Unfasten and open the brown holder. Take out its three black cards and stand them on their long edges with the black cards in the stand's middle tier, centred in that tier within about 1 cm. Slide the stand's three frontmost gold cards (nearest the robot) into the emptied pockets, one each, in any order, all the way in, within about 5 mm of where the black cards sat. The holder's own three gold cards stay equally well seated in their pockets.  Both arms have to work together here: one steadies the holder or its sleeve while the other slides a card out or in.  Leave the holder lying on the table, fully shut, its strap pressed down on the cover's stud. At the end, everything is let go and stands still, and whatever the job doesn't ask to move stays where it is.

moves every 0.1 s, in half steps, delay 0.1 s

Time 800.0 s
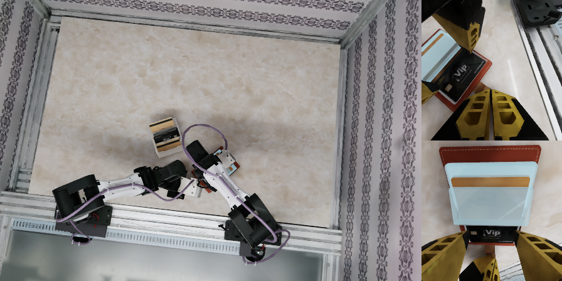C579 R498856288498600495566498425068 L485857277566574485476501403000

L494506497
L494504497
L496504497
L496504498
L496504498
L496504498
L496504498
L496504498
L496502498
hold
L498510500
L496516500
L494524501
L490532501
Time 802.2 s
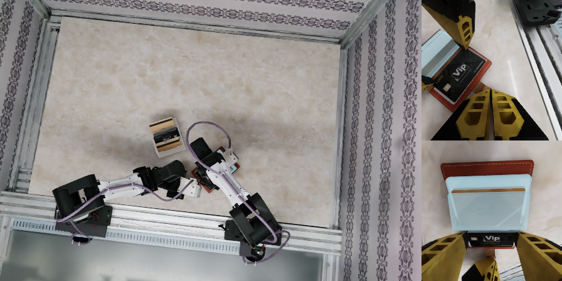C579 R500856290498600495564498424068 L485858276567573484476502403000

R508502513500494500500 L490532501499500506500
R503502510502494500500 L490532501499500506500
R501502508502494498500 L490532501499500506500
R501502508502494498500 L490532501499500506500
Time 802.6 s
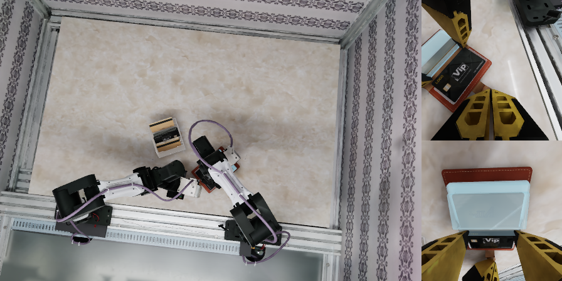C579 R501856290497600494565498424068 L485858276567573484476502403000

R501502508502494498500 L490532501499500506500
R501502508 L490532501499502506500
R501502508 L490532501499502506500
R501500508 L490532501499500506500
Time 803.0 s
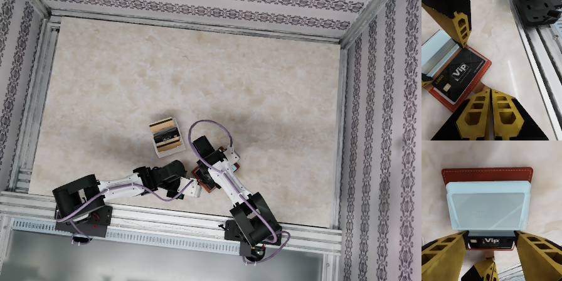C579 R501856290497600494566497425068 L485858276567573484476502403000

R501498508 L490532501499500506500
R501496508 L490532501499500506500
R501496508 L490532501499500506500
R499496508 L490532501499500506500
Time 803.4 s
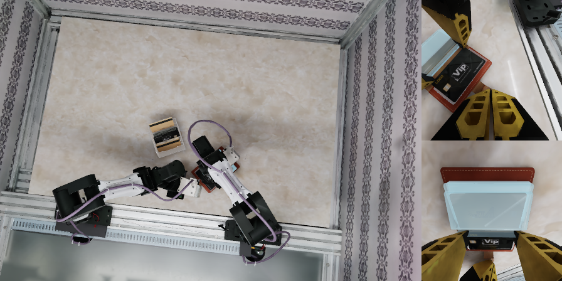C579 R501856290497600494567497426068 L485858276567573484476501403000

R499496508 L490532501499500506500
R501496508 L490532501499500508500
R501498506 L490532501501500506500
L490532501501500508500
L490532501499500506500
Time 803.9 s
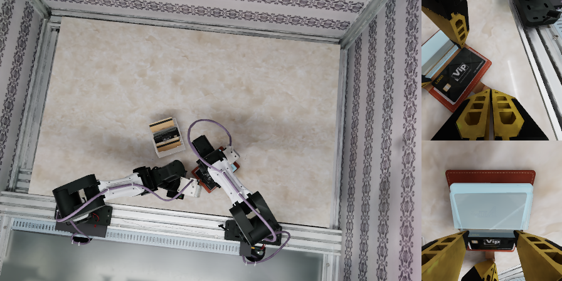C579 R501856291498600495567498426068 L485858276567573484476501403000

L490532501499500506500
R502498504 L490532501499500506500
R507496505 L490532501499500508500
R509496509 L490532501501500508500
R511498509 L490532501501500506500
R508498503 L490532501499500508500
R508500499 L490532501499500508500
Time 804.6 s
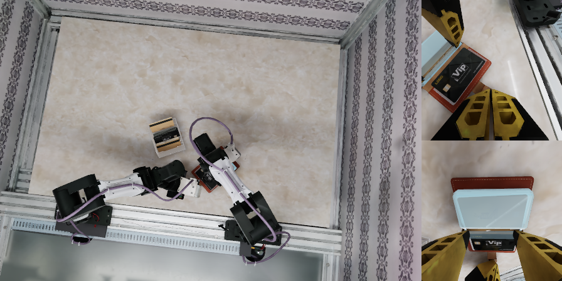C579 R502855293497600496566499425068 L485858276567572484476501403000

R503500496 L490532501499500508500
R501502494 L490532501499500508500
R501502494 L490532501499500508500
R501502494 L490532501499500508500
R501500494 L490532501499500508500
R501500494 L490532501499500508500
R501500494 L490532501499500508500
R501500494 L490532501499500508500
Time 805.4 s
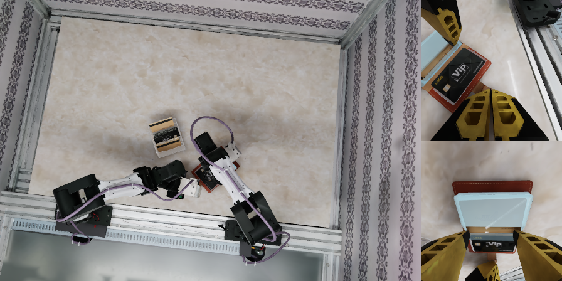C579 R503855293498600496566499425068 L485858276567572484476501403000

R501500494 L490532501499500508500
R501500494 L490532501499500508500
R501500494 L490532501499500508500
R501500494 L490532501499500508500
R501500494 L490532501499500508500
R501500494 L490532501499500508500
R502500496 L490532501499500508500
L490532501499500508500
L490532501499500508500
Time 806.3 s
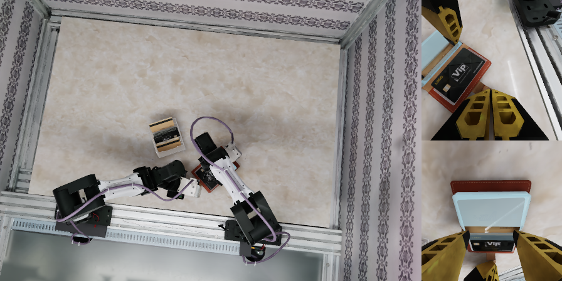C579 R503855293498600495567498426068 L485858276567572484476501403000

L490532501499500508500
L490532501499500508500
R493498495 L490532501499500508500
R489494491 L490532501499500508500
R489494491 L490532501499500508500
R489498489 L490532501499500508500
R485500490 L490532501499500508500
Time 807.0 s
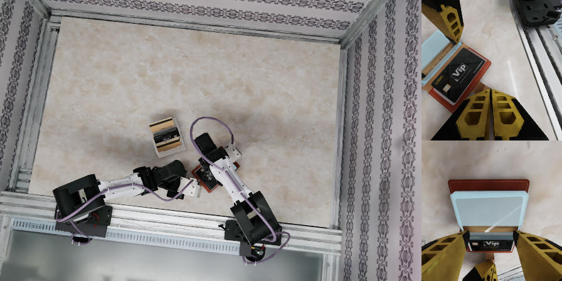C579 R503855292499600494567497426068 L485858276567572484476501403000

R485502490 L490532501499500508500
R487508492 L490532501499500508500
R489512493 L490532501499500508500
R491512493 L490532501499500508500
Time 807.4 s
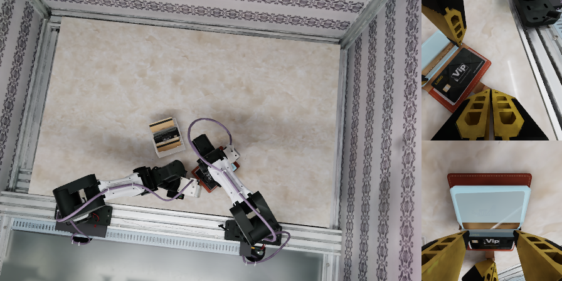C579 R502855291499600494567497426068 L485858276567572484476501403000

R493512495 L490532501499500508500
R493512495 L490532501499500508500
R493512495 L490532501499500508500
R493512495 L490532501499500508500
R493512495 L490532501499500508500
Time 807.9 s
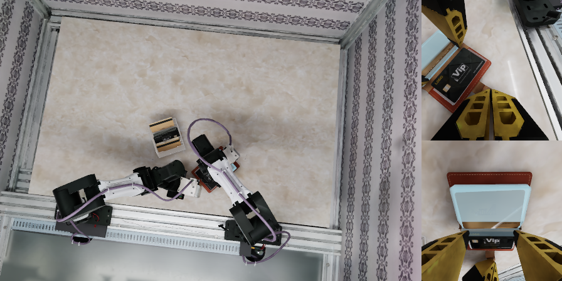C579 R501856291499600494567497426068 L485858276567572484476501403000

R494510499 L490532501499500508500
R494506503 L490532501499500508500
R497502504 L490532501499500508500
R496502502 L490532501499500508500
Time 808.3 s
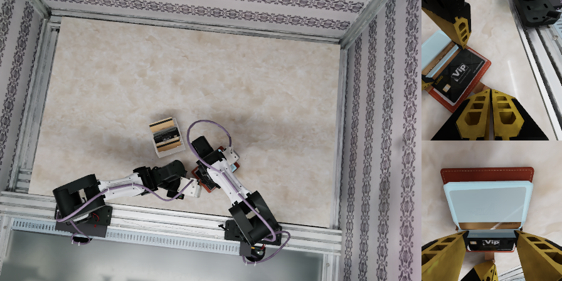C579 R501857290499600495566497425068 L485858276567572484476501403000

L490532501499500508500
L490532501499500508500
L490532501499500508500
R500500504 L490532501499500508500
R503498506 L490532501499500508500
R507498507 L490532501499500508500
R509498509 L490532501499500508500
R511498511 L490532501499500508500
R512498513 L490532501499500508500
R514498514 L490532501499500508500
R516500512 L490532501499500508500
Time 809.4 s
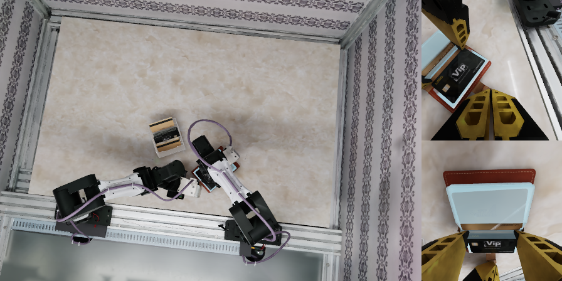C579 R501857291498600495566498425068 L485858276567572484476501403000

R516498512 L490532501499500508500
R516498512 L490532501499500508500
R516498512 L490532501499500508500
R516498512 L490532501499500508500
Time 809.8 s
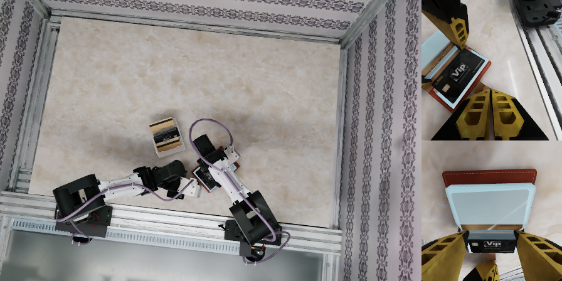C579 R501857291496600494566498425068 L485858276567572484476501403000

R516498512 L490532501499500508500
R513498510 L490532501499500508500
R500500500500500500500 L490532501499500508500
R500500500 L488532501499500508500
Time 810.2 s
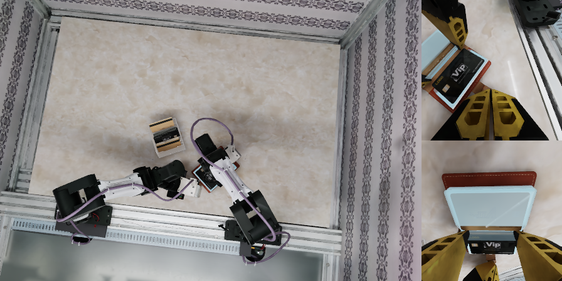C579 R502857292495600494566498425068 L485858276567572484476501403000

L488532501499500508500
L488532501499500508500
R498492498 L488532501499500508500
R498484496502500496500 L488532501499500508500
R491476489 L488532501499500508500
R484468482 L488532501499500508500
R486470484 L488532501499500508500
R488472485 L488532501499500508500
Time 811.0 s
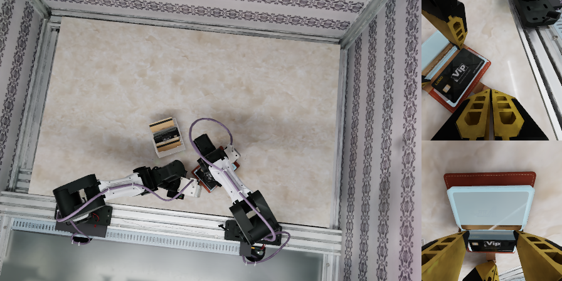C579 R501857292497600495567498426068 L485858276567572484475501403000

R492474487 L488532501499500508500
R494474487 L488532501499500508500
R492476487 L488532501499500508500
R492476487 L488532501499500508500
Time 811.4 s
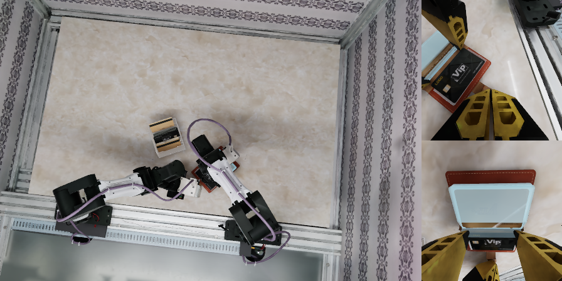C579 R501856291498600495567497426068 L485858276567572484475501403000

R493478489 L488532501499500508500
R497484490 L488532501499500508500
R499492492 L488532501499500508500
R499498494 L488532501499500508500
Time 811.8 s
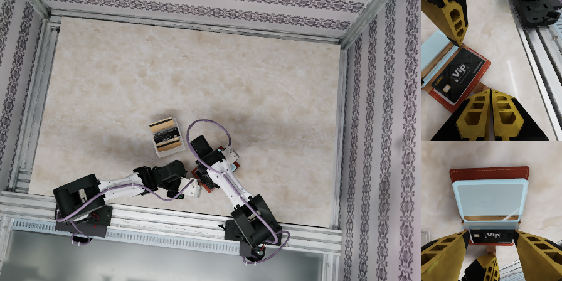C579 R500853290498600495566498425068 L485858276567572484475501403000

R498502496 L488532501499500508500
L488532501501500508500
R496502500 L488532501501500508500
L488532501499500508500
L488532501499500508500
L488532501499500508500
L488532501499500508500
L488532501499500508500
R500506504509498491525 L488532501499500508500
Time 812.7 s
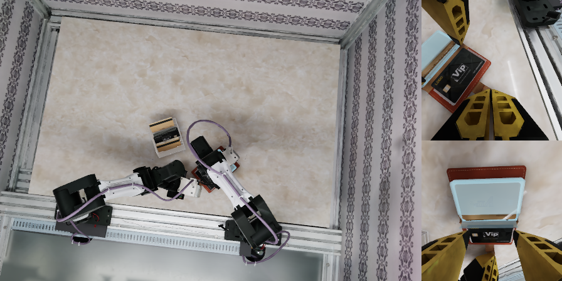C579 R501853290498600495566497425068 L485858276567572484475501403000

R505510507518496482525 L488532501501500508500
R507516511523496477513 L488532501501500508500
R516520516527500473500 L488532501499500508500
R522522515522504479500 L488532501499500508500
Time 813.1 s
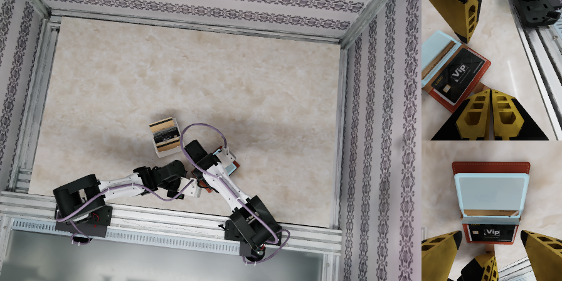C579 R499853289503600500569497427092 L485858276567572484475501403000

R522524515514504484500 L488532501499500508500
R522526513511506489500 L488532501499500508500
R518526512507504491500 L488532501501500508500
R517526508505504491500 L488532501499500508500
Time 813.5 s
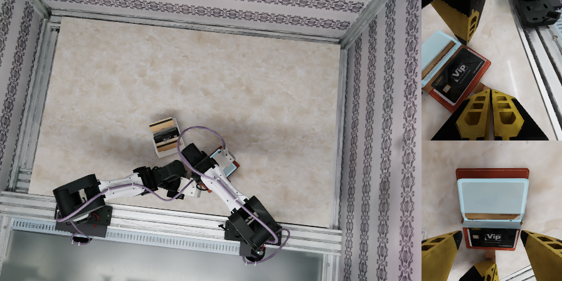C579 R499855290507600505568499427092 L485858276567572484475501403000

R517524508505502491500 L488532501499500508500
R519522506503502492500 L488532501499500508500
R519522504503502490500 L488532501499500508500
R519520504503502490500 L488532501499500508500
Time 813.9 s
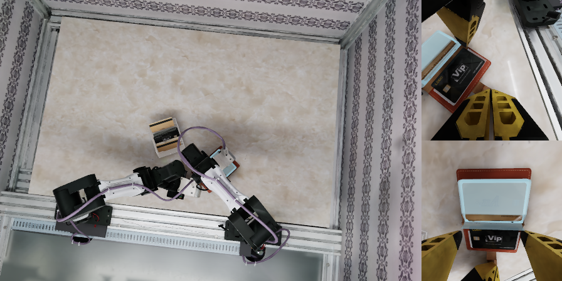C579 R499855290507600506568500427092 L485858276567572484475501403000

R519520504503502490500 L488532501501500508500
R517518504503502492500 L488532501501500508500
R511510505 L488532501499500508500
R506508501 L488532501501500508500
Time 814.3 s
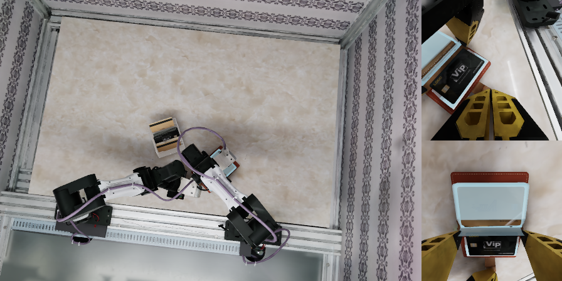C579 R501857291511599508568498427092 L485858276567572484475501403000

R502504500 L488532503501500508500
R502504498 L488532503501500508500
L488532503501500508500
L488532501501500508500
L488532501501500508500
L488532503501500508500
R502502498498502500495 L488532503501500508500
R502502498498502500495 L488532503501500508500
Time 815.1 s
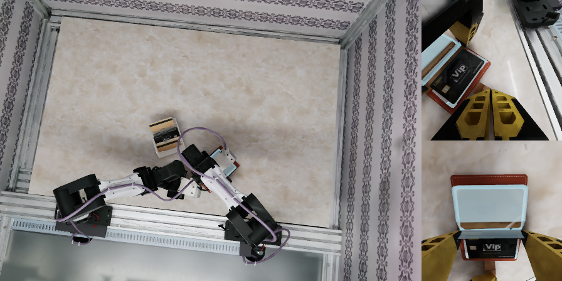C579 R501857291511599508568498426092 L485858276567572484475501403000

R500502498498500500492 L488532503501500510500
R498500498498500502492 L486532504501500510500
R498500498498500502492 L488532503501500510500
R500500496496500500492 L488532503501500508500
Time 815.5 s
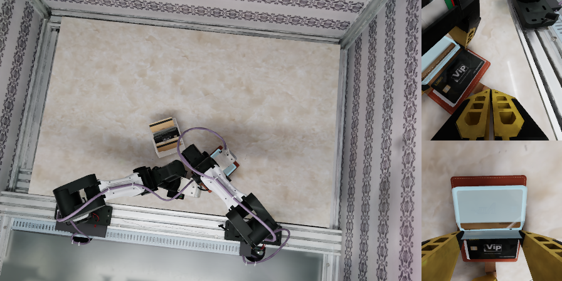C579 R501858291512599509568499426084 L486858276568572483475501403000

R497500494496500500495 L488532503501500508500
R498500496496500500495 L488532503501500508500
R500500496496500500506 L488532503501500508500
R500500496 L488532503501500508500
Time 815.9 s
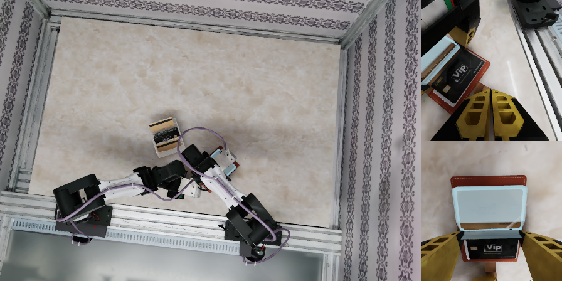C579 R501858291512599509568499426084 L486858276568572483475501403000

R497500494 L488532503501500510500
R498500496 L488532503501500510500
R500500496 L488532503501500508500
R498500496 L488532503501500508500
R498500496 L488532503501500508500
R497500494 L488532503501500508500
R500492498 L488532503501500510500
R502486502 L488532503501500510500
R504480503500500498500 L488532503501500508500
R507474505 L488532503501500508500
R511468509503500494500 L488532503501500508500
R514464512505500491500 L488532503501500508500
R520464516509500489500 L488532503501500508500
R524464519511500489500 L488530503501500508500
R525464521511500489500 L488532503501498510500
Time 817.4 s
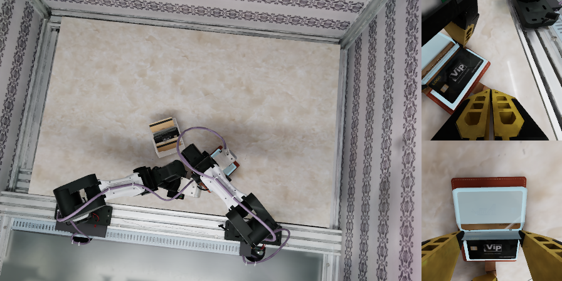C579 R502857292513599509568498426084 L486858276568572483475501403000

R527462523511500489500 L488532503501498510500
R529460527512498486500 L488530503501500508500
R534458530514500486500 L488530503501500508500
R530458531514498486500 L488530503501500508500
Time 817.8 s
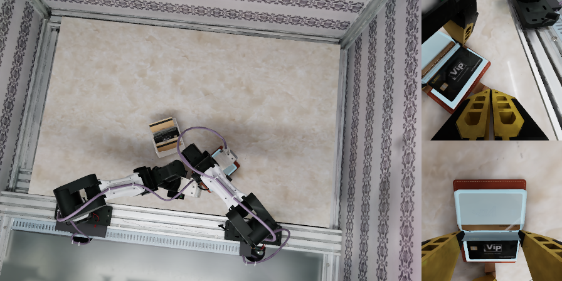C579 R502857292514599509567497426084 L486858276568572484475501403000

R528458529514498486500 L486530504501500508500
R526458529515498488500 L486530504501500510500
R523460527515500488500 L486530502501500510500
R523460527513500488500 L486530502501500510500
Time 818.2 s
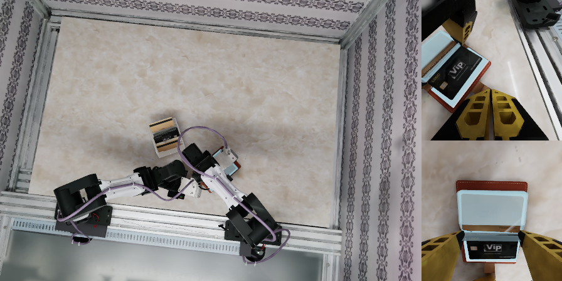C579 R503857292515598509567497426084 L486858276568571484475502403000

R523460527513500488500 L486530502501500510500
R521462526513500490500 L484530502501500510500
R517470524513500492500 L484530502499500510500
R512480519511498495500 L482528500499500510500
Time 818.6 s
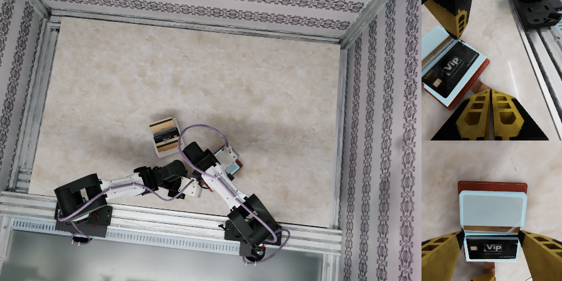C579 R505854293517598511567496426084 L486858277569571484475502403000

R508486515509498495500 L482528498499500510500
R508488515509498495500 L482528498499500510500
R506488513508500497500 L482526498499500510500
R501492510 L482526498499500510500
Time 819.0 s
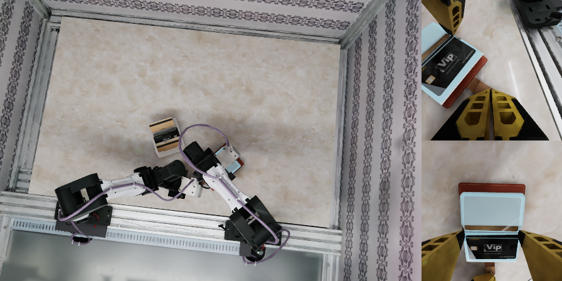C579 R507852295521597515567497426084 L487858277569571485476503403000

R487502495 L482526498499500510500
R480508486493496509500 L482526498497500510500
R480508486493496509500 L482526498499500510500
R482508488493498509500 L482526498499500510500
